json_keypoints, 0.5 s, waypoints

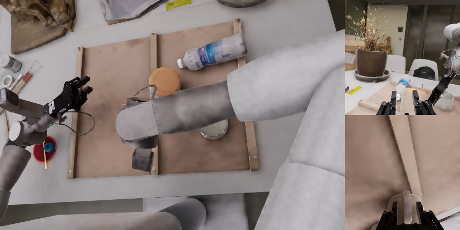R 341 -30 64, 40 12 -91, 29 92 25, 33. L 393 141 164, 32 -91 26, -95 -30 13, 28. Camera 131 -218 706, 26 22 -94, -6 -97 -25
{"right": {"points": [293.0, -44.6, 173.6, 333.0, -55.0, 57.8, 348.8, -5.8, 71.1]}, "left": {"points": [354.1, 250.3, 132.5, 369.9, 133.8, 166.8, 415.5, 148.1, 160.3]}}

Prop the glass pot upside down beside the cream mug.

{"right": {"points": [281.0, -84.9, 218.1, 303.2, -98.7, 98.5, 315.4, -52.1, 105.3]}, "left": {"points": [354.2, 250.3, 132.7, 369.4, 133.7, 166.8, 416.0, 148.2, 160.2]}}
